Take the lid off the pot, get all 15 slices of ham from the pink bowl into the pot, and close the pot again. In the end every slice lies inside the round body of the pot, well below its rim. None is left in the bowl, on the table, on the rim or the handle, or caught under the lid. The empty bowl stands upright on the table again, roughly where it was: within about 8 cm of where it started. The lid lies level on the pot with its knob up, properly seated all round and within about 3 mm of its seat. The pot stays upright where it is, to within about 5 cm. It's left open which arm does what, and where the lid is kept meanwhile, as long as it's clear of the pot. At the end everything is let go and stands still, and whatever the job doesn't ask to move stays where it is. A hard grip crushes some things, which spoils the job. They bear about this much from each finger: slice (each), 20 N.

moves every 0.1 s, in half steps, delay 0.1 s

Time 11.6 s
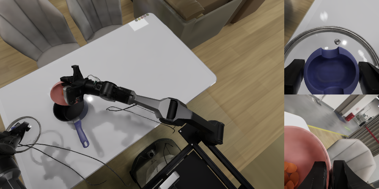C570 R415627313406521528503427568005 L360656261444574537555500583059

R462488460544494535497
R471488459546494536497
R479488457544496538497
R486484458546498539497
R492480460541502535497
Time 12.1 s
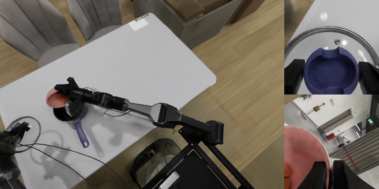C570 R406634306403498525513411544005 L360656261444574537555500583059

R498478462538502530497
R504470461537504524497
R507460460537504524497
R508458459539504521497
R506462458539506518497
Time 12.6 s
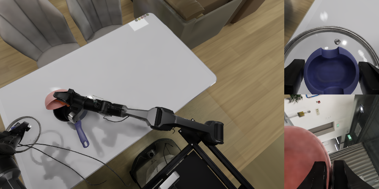C570 R405636299404482522522404519005 L360656261444574537555500583059

R505464459538506516497
R507464460537506514497
R508464466531506512497
R508464472527504515497
R507470473525504513497
